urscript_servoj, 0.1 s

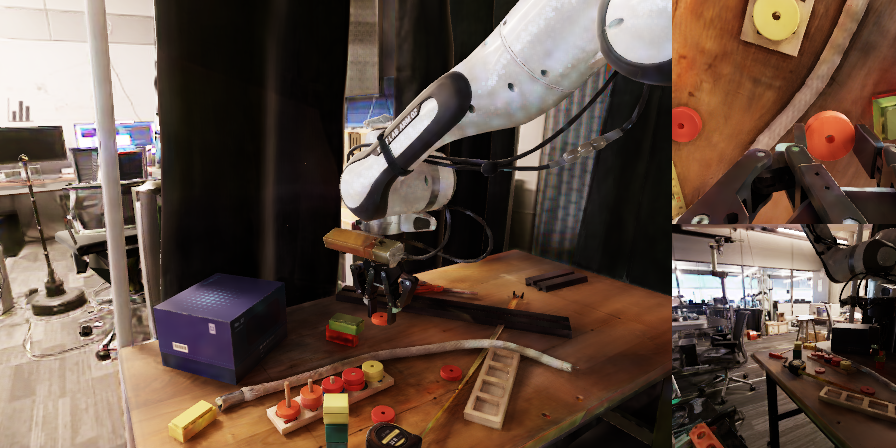R joints 6 21 -17 -110 9 131 68, 621 -99 86, 2 3 -100, 99 11 2, 35. Camera 121 479 461, 71 -66 -25, -69 -73 -3
servoj([0.1113, 0.3634, -0.2969, -1.9127, 0.1528, 2.2856, 1.1799])
rq_move(145)

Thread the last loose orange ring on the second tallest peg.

servoj([0.2183, 0.3065, -0.2731, -1.9727, 0.0829, 2.2756, 1.3069])
rq_move(254)
